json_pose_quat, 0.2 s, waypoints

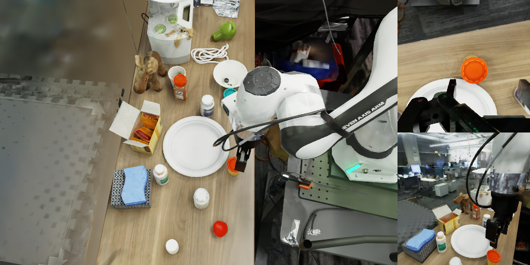R 362 167 147, -2 3 -100, 1 100 3, 72. Camera 387 543 1000, 12 -43 -89, -97 -26 0
{"arm": {"position": [0.362, 0.167, 0.147], "rotation": [0.010, -0.003, -1.000, -0.014], "gripper": 0.072}}

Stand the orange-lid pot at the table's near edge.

{"arm": {"position": [0.375, 0.161, 0.094], "rotation": [0.000, -0.039, -0.999, 0.002]}}
